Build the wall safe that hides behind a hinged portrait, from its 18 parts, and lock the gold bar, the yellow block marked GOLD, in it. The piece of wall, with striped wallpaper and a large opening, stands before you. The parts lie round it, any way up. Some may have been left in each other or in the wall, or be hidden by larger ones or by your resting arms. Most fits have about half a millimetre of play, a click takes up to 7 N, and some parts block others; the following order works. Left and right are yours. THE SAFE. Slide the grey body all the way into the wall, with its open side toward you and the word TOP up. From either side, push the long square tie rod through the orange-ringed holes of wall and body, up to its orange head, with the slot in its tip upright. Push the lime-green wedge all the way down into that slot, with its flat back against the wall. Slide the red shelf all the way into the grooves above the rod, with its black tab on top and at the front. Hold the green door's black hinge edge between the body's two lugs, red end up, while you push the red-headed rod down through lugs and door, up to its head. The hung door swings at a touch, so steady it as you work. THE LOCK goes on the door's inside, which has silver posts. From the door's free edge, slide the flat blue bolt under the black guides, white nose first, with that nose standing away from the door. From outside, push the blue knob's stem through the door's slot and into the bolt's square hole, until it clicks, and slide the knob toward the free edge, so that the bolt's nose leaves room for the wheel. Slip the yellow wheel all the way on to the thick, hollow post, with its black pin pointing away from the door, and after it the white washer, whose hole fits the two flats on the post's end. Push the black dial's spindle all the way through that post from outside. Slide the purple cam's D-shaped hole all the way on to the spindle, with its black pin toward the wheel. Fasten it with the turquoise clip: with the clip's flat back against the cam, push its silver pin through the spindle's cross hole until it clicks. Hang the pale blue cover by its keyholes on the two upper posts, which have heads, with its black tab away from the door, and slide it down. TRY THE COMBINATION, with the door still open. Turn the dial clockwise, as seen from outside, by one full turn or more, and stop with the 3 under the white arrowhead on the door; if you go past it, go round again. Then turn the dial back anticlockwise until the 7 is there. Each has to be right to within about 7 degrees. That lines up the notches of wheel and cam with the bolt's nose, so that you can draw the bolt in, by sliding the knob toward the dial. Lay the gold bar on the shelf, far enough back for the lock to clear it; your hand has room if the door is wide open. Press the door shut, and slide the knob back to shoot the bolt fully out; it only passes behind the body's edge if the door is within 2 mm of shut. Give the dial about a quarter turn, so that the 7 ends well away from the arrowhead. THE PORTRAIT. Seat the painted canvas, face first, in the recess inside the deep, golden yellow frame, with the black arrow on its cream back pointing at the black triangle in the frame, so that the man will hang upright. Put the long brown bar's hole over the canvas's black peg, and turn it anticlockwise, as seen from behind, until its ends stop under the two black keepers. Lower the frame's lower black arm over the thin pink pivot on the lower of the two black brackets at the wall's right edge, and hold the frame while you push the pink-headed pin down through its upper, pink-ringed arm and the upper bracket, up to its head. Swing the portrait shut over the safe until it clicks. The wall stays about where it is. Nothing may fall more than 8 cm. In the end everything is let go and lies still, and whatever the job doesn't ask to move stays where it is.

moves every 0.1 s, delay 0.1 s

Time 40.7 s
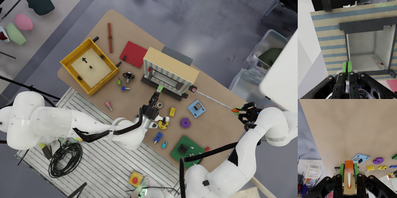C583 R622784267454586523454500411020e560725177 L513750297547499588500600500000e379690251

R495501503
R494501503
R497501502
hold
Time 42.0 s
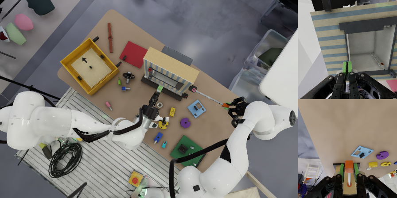C583 R607784275454586523454500411020e551715178 L513750297547499588500600500000e379690251

R477501511
R481501510
R478500511
R477499511
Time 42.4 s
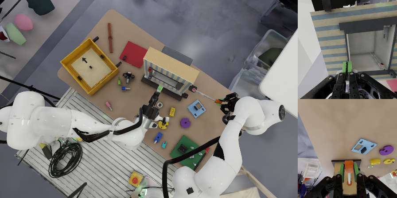C583 R598784280454586523454500411020e546711179 L513750297547499588500600500000e379690251

R480500510
R478500512
R478501511
R480500510
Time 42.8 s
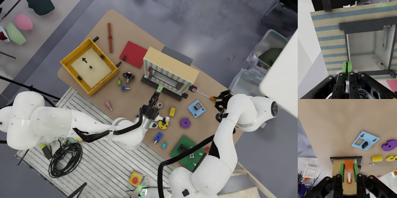C583 R590784284454586523454499411020e542708179 L513750297547499588500600500000e379690251

R481500509
R485500506
R482500509
R485500508
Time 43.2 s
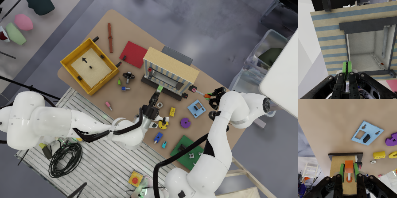C583 R581784288454586523454500411020e539707180 L513750297547499588500600500000e379690251

R492500504
R495500502
R493500503
R492500504
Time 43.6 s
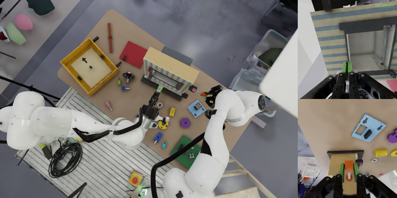C583 R578784290455586523454500411020e537706180 L513750297547499588500600500000e379690251

R493500504
R493500503
R496499502
R496499502
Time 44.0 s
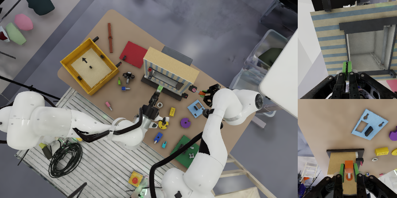C583 R575784292455586523454500411020e536706180 L513750297547499588500600500000e379690251

R494500503
R495500503
R496499502
hold
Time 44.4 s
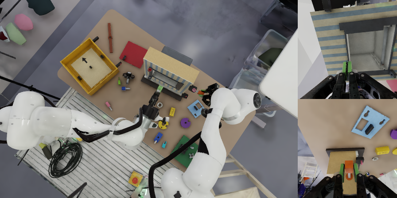C583 R574785293455586523454499411020e536705181 L513750297547499588500600500000e379690251

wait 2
R498499501501500501490
R495499502
R484499508
R476499512
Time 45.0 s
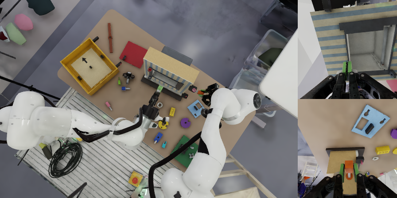C583 R573785293454586524454500411020e536705181 L513750297547499588500600500000e379690251

R478499511
R485499508
R489499506
R487499507
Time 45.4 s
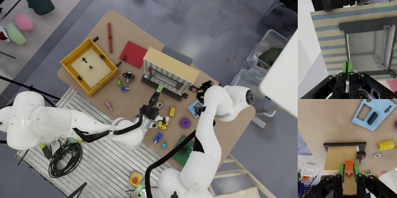C583 R565785297454586524454500411020e533705181 L513750297547499588500600500000e379690251

R487499507
R491499504
R493499503
R493499503
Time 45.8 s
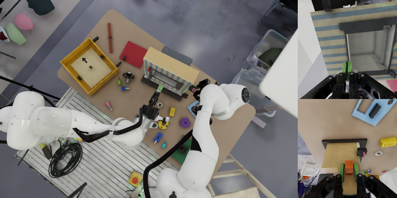C583 R561785299454586524454500411020e532704182 L513750297547499588500600500000e379690251

R493499504
R493499504
R494499503
R496499502
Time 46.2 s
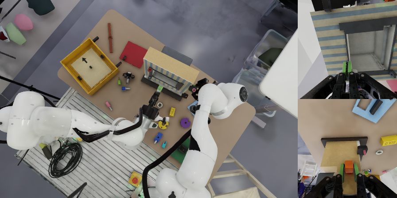C583 R559785300454586524454500411020e531704182 L513750297547499588500600500000e379690251

R497499501
R498499501
R498499501
R498499501
R498499501
R498499501
R498499501
R498499501
R498499501
R498499501
R498499501
R498499501
R499499501 L498500500498497497500
R500499500 L496501499495495493500
R499499500501500500514 L493503498493492490500
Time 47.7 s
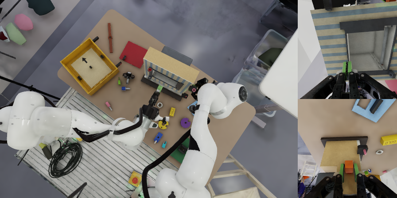C583 R559785300454586524454500411020e531704182 L513750297545500589504600498000e380690251

R499499500501500500512 L491505498492490488500
R501496499500500501512 L487508500492489488540
R508496496499499500505 L485511500492490488540
R513491494 L481513501492490488540
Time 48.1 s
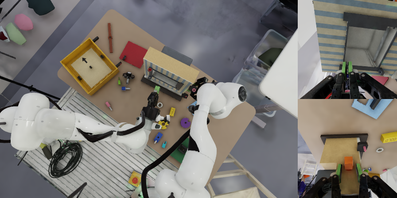C583 R558783301453585524454500411032e531704181 L508753297532504595523597488007e382692249

R513486494 L479514502492490488531
R509492495 L478516502492490487523
R505500496 L476517502492490487515
R503505498 L474519502492490488507
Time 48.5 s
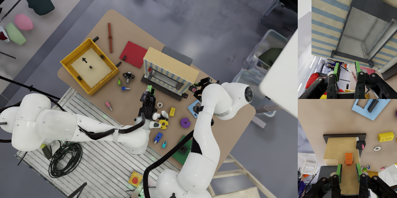C583 R561778299453585524455500411032e532704181 L500759298520511597543588481039e383693249

R503504499 L473520502492490488500
R504503499 L471521503492490488500
R504503499 L470522504492490488500
R503502499 L482512502495494493500
